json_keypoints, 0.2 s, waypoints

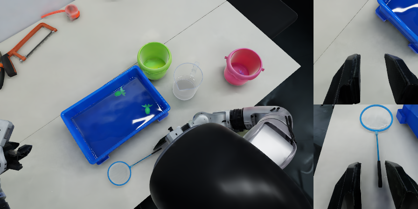R 140 -13 32, 12 92 -37, 99 -12 2, 30. L 368 247 189, 32 -32 -89, -78 -62 -5, 31. Camera 96 39 726, 24 -21 -95, -66 -75 0
{"right": {"points": [125.9, -123.1, 77.2, 115.2, -9.7, 31.8, 165.3, -15.8, 32.7]}, "left": {"points": [330.7, 286.2, 296.3, 348.7, 231.7, 187.9, 388.3, 263.1, 190.5]}}

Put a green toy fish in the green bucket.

{"right": {"points": [133.4, -116.2, 127.1, 117.9, -8.4, 70.5, 168.8, -12.3, 72.3]}, "left": {"points": [330.7, 286.2, 296.3, 348.7, 231.6, 188.0, 388.4, 263.1, 190.6]}}
